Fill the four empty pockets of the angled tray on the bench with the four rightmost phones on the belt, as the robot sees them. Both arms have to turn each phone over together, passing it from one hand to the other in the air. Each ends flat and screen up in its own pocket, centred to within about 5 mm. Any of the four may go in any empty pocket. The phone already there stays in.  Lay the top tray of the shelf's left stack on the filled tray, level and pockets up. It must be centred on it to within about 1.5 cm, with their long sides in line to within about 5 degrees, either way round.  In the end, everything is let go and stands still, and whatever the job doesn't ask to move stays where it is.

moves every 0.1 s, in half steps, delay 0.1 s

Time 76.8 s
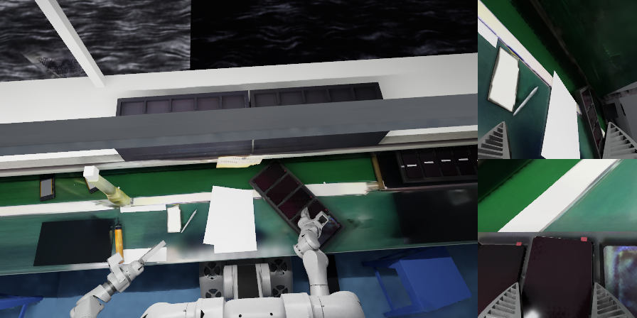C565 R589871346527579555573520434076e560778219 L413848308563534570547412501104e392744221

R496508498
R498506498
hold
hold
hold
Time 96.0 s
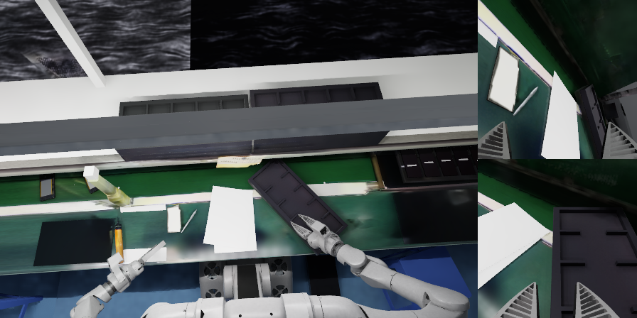C565 R563844334450563559575498566039e637726235 L413848308563534570547412501104e392744221

done
